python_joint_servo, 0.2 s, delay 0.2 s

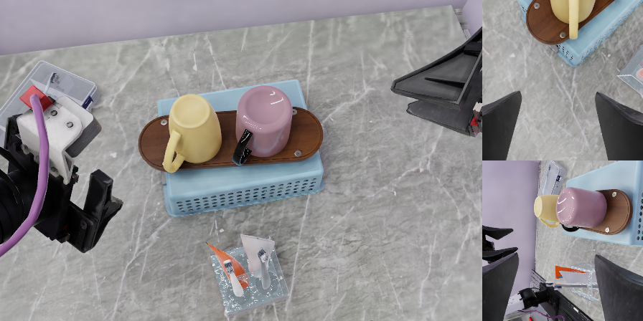R joints -11 81 77 -31 -49 36, 370 -228 313, 66 65 -37, 7 -55 -83, 80. L joints -13 76 75 -43 22 21, 329 175 255, 57 -52 -63, -68 -73 -2, 79. Camera 134 15 743, 38 -6 -92, -14 -99 0
right.servo_j([-0.184, 1.421, 1.347, -0.548, -0.860, 0.622])
right.gripper.move(0.080)
left.servo_j([-0.229, 1.326, 1.305, -0.743, 0.378, 0.359])
left.gripper.move(0.079)

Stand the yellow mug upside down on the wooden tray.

left.servo_j([-0.228, 1.317, 1.287, -0.757, 0.398, 0.362])
left.gripper.move(0.080)
